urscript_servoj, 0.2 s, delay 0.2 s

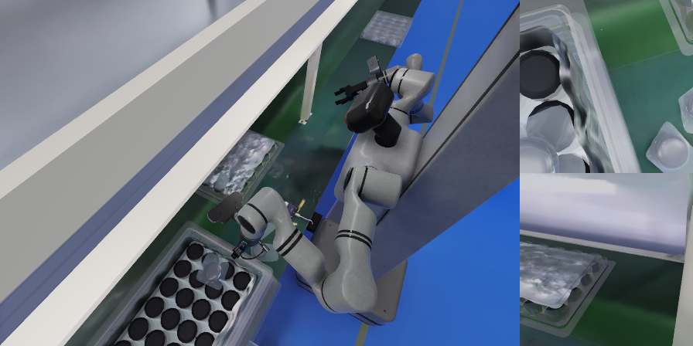R joints -19 101 -24 -99 -90 -106 119, 236 -414 214, 75 33 -57, 39 -92 -2, 64. L joints 9 -46 67 107 84 95 -175, 230 423 230, 18 -6 -98, -30 -95 1, 62. Camera 49 651 1006, 29 -51 -81, -87 -50 0
servoj([-0.3323, 1.7654, -0.4235, -1.7209, -1.5677, -1.8504, 2.0726]) # right
rq_move(0) # right
servoj([0.1539, -0.8045, 1.1697, 1.8649, 1.4672, 1.6601, -3.0562]) # left
rq_move(7) # left

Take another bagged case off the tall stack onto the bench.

servoj([0.2764, -0.8154, 0.9958, 1.3459, 1.4394, 1.7058, -2.4324]) # left
rq_move(0) # left
